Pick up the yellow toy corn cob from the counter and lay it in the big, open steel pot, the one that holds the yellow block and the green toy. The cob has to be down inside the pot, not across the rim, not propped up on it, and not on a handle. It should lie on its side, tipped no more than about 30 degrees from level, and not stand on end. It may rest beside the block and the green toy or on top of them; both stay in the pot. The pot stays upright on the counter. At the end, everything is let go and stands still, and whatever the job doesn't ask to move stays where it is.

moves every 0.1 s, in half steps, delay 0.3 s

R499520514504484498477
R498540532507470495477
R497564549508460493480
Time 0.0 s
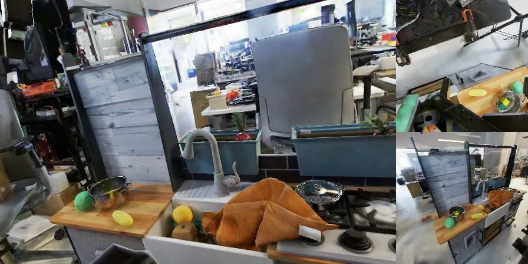C517 R426490345469595493424479561089e398394245

R497580559508458493491
R500580558506460492500
R503580561506460492500
R506578563507460491500
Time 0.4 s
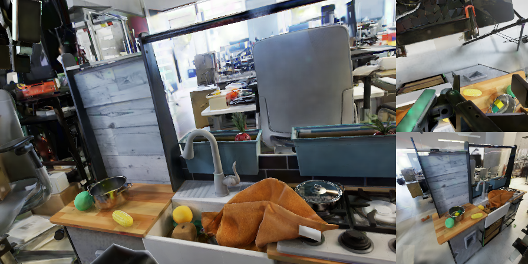C517 R425495348470595492417478551066e400394248

R505570562508462493500
R505572562508462493500
R505574565508460493500
R506572563509462492500
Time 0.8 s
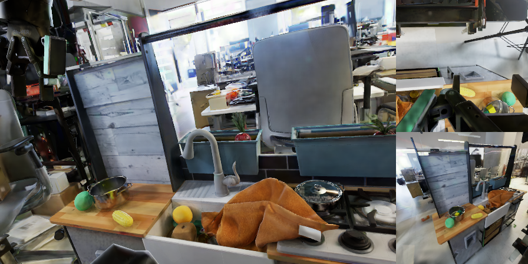C517 R424508356475596490408479532066e403396260

R505576565509460492500
R505578565509460492500
R505574562508462493500
R503576564508462493500
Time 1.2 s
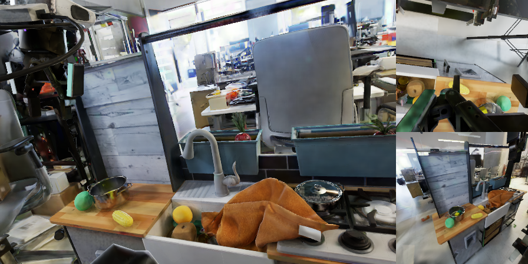C517 R424518363478597490403480517066e405398269

R503578564509460492500
R503576561509462492500
R503578561508462493500
R502580562508460493500
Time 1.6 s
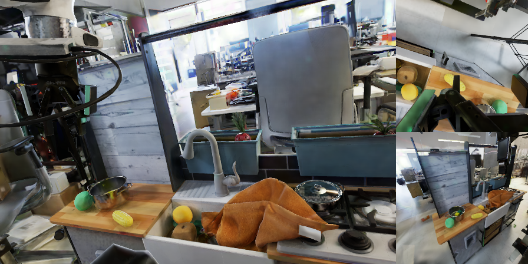C517 R423529370483598490402482499066e407402279

R503576561508462493500
R503580561509462492500
R503584561509460492500
R503580558508462493500
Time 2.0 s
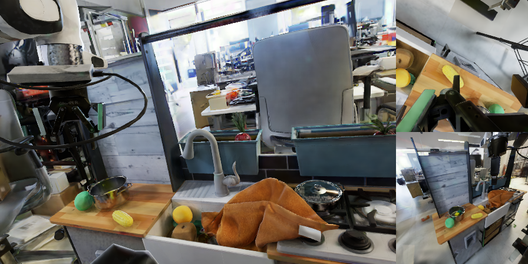C517 R423540377487599491403485481066e409407288

R503584558509460495500
R503586558511460493500
R504582556511462493500
R502586552509462495500
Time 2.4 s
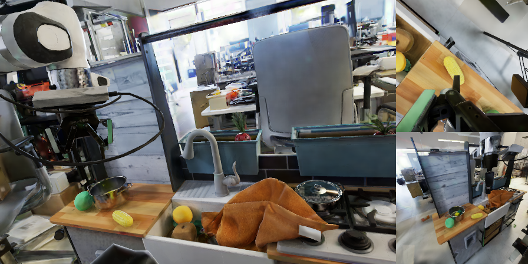C517 R422552383491599492408489463066e410414297

R502586550509462495500
R501582547509464495500
R503560538507472495500
R503552532507476495500
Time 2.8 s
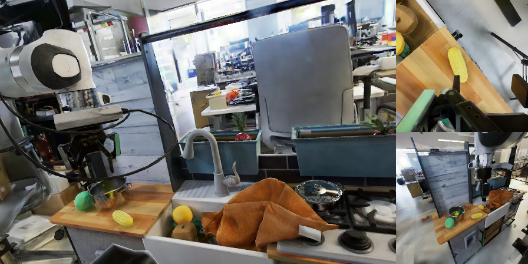C517 R422565389495600494415492447066e412422305

R503542528507478495500
R503538525507478495500
R503534522507480495500
R502530520505484497500
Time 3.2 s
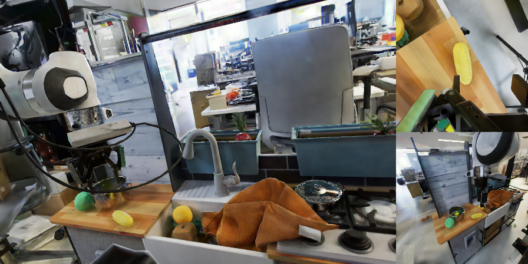C517 R422575393497600496423495437066e413429310

R504526518505486497500
R502522517505486497500
R503522515505486497500
R503520515505488497500
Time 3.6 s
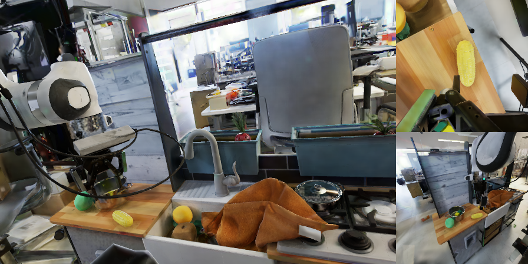C517 R422580394498600497428497431066e413433313

R503518515505488497500
R503512515504492498500
R503506512504492498500
R503502512504494498500
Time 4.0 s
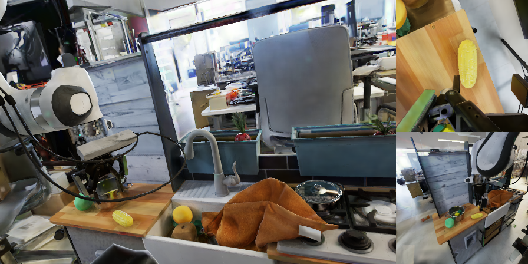C517 R422583394499600498431498428066e414435314

R503500512504494498500
R504500511504496498500
R503502510
R502502504
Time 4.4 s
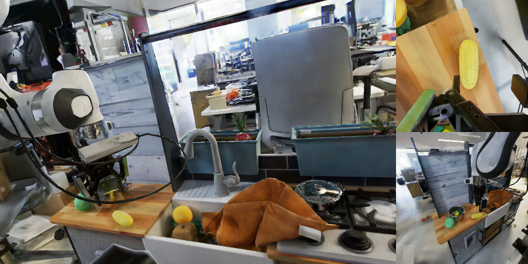C517 R422584395499600499432498427066e414436315

hold
hold
hold
hold
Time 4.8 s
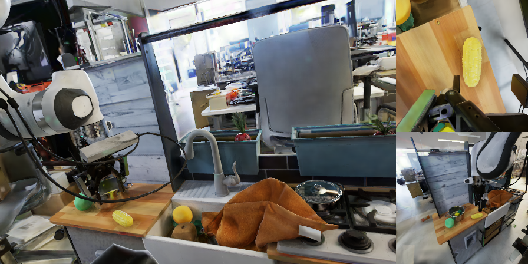C517 R422584396499600500433500426066e414436315

hold
R505520514
R506540528
R506564528
R505580519
R505580514498502499500
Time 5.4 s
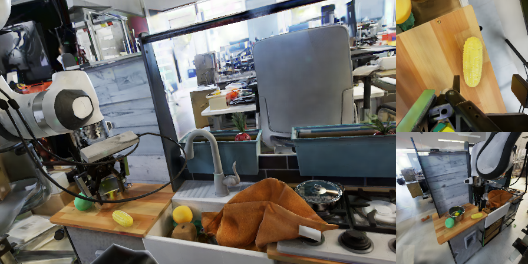C517 R422584397499600501433500426066e414438315

R504560511
R503548510
R503536510
R501532508
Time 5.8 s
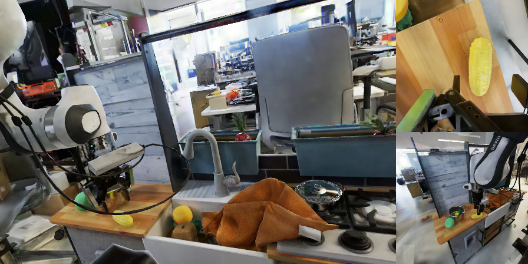C517 R423594399499600500433500426066e414445319

R502528507
R501526506
R502518504
R502516501
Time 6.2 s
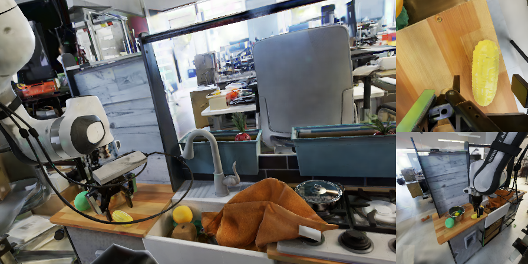C517 R423600399499600500433500426066e414451321

R501516498
R501516496
R501516496
R501510498
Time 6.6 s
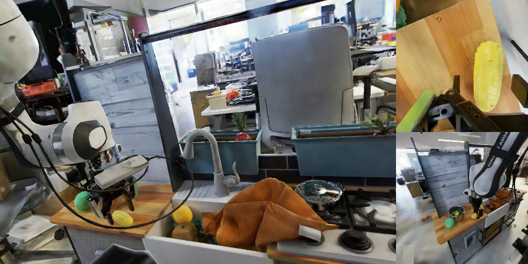C517 R423603399499600500433500426066e415453322

R500506500
hold
hold
hold
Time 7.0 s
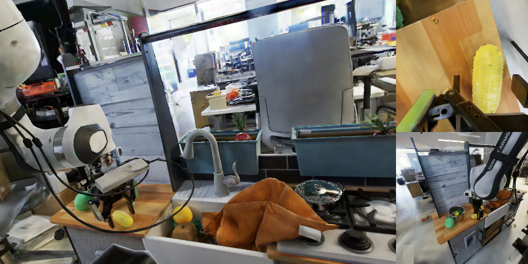C517 R423605399499600500433500426066e415454322

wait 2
R500500500500502500460
R500500500500502500460
R500500500500502500460
R500500500500502500460
R500500500500502500460
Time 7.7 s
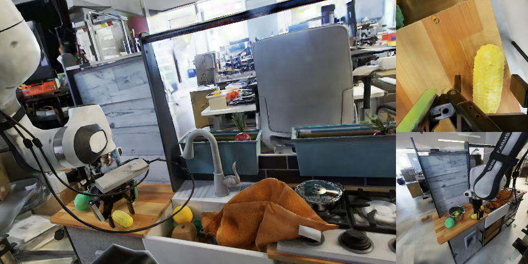C517 R423605399500600500433500426058e414455322

R500500500500502500467
R500500500500500500468
R500500500500500500469
R500500500500500500469
